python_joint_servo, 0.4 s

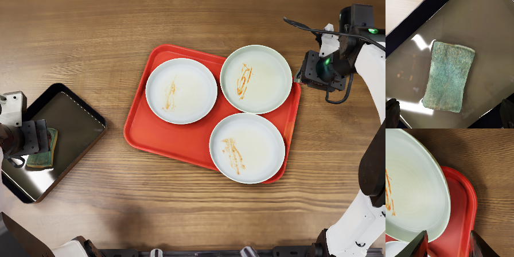R joints -6 113 87 -55 -16 8, 411 -243 90, 18 28 -94, -18 -93 -31, 35. L joints 31 84 57 -47 6 21, 268 389 106, 29 4 -96, 16 -99 1, 82. Camera 29 31 901, 31 -1 -95, -2 -100 0
right.servo_j([-0.104, 1.979, 1.519, -0.954, -0.286, 0.131])
right.gripper.move(0.035)
left.servo_j([0.538, 1.471, 0.986, -0.820, 0.109, 0.371])
left.gripper.move(0.082)

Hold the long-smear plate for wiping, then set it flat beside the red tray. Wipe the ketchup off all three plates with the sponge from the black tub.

right.servo_j([-0.098, 1.979, 1.479, -0.905, -0.287, 0.141])
left.servo_j([0.543, 1.481, 0.962, -0.789, 0.121, 0.399])
